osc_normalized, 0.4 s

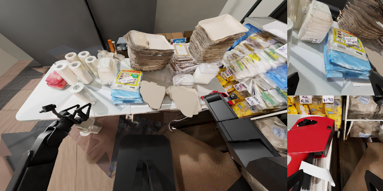R 467 -536 112, 14 -82 -56, -99 -15 -3, 84. L 385 354 243, 94 -21 -27, -9 -91 40, 99. Base. Camera 218 24 652, 51 0 -86, 1 -100 1

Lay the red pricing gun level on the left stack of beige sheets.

[0.015, 0.016, -0.075, -0.002, 0.020, -0.150, -0.71, 0.000, 0.000, 0.000, 0.000, 0.000, 0.000, -1.00, 0.000, 0.000, 0.000]
